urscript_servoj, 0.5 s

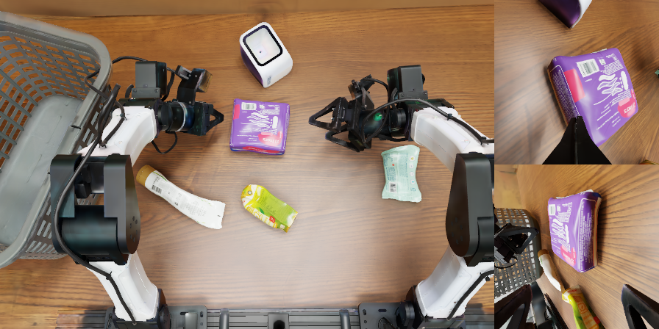R joints 2 111 66 -26 -56 23, 385 -97 99, 17 83 -53, -8 -53 -85, 79. L joints -1 113 70 -23 41 8, 423 128 82, 30 -67 -68, -42 -74 53, 0. Camera 19 47 907, 34 2 -94, -1 -100 -3
servoj([0.0308, 1.9334, 1.1489, -0.4587, -0.9759, 0.3960]) # right
rq_move(58) # right
servoj([-0.0239, 1.9645, 1.2217, -0.4001, 0.7111, 0.1335]) # left
rq_move(255) # left

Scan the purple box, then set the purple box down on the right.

servoj([0.0529, 2.0043, 1.2223, -0.4673, -1.0482, 0.4252]) # right
rq_move(59) # right
servoj([-0.0210, 1.9958, 1.2450, -0.4254, 0.7433, 0.1542]) # left
